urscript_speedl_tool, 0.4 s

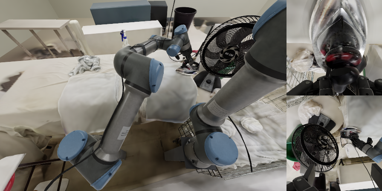R 549 -62 296, -2 88 48, -100 -2 0, 87. L 404 521 698, 55 84 1, -10 6 99, 31. Camera 660, -1 82 57, 100 1 0

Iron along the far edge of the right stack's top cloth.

speedl(in_tool([0.000, 0.000, 0.000, 0.00, 0.00, 0.00]), a=5) # right
rq_move(0) # right
speedl(in_tool([0.041, -0.002, -0.032, 0.01, 0.19, -0.02]), a=5) # left
rq_move(254) # left
